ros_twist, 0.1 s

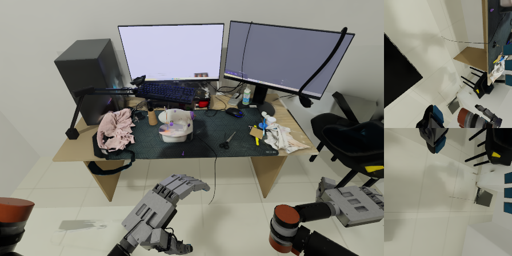R 424 -519 78, -3 -10 -99, 41 90 -11, 141, tips -101 -34 150, -164 -200 127, -135 -219 125, -105 -237 123. L 344 23 155, 0 -42 -91, 99 -10 5, 145, tips -105 36 147, -158 206 126, -127 222 126, -95 235 127. Base. Camera 128 1 743, 75 1 -66, 0 -100 -1

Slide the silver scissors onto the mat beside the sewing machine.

right_twist: {linear: {x: 0.000, y: 0.000, z: 0.000}, angular: {x: 0.00, y: 0.00, z: 0.00}}
right_gripper: {position: 0.142}
right_thumb: {thumb_x: 0.000, thumb_y: 0.000, thumb_z: 0.000}
right_index: {index_x: 0.000, index_y: 0.000, index_z: 0.000}
right_middle: {middle_x: 0.000, middle_y: 0.000, middle_z: 0.000}
right_ring: {ring_x: 0.000, ring_y: 0.000, ring_z: 0.000}
left_twist: {linear: {x: 0.000, y: 0.000, z: 0.000}, angular: {x: 0.00, y: 0.00, z: 0.00}}
left_gripper: {position: 0.144}
left_thumb: {thumb_x: 0.000, thumb_y: 0.000, thumb_z: 0.000}
left_index: {index_x: 0.000, index_y: 0.000, index_z: 0.000}
left_middle: {middle_x: 0.000, middle_y: 0.000, middle_z: 0.000}
left_ring: {ring_x: 0.000, ring_y: 0.000, ring_z: 0.000}
cmd_vel: {linear: {x: 0.042, y: 0.033}, angular: {z: 0.02}}
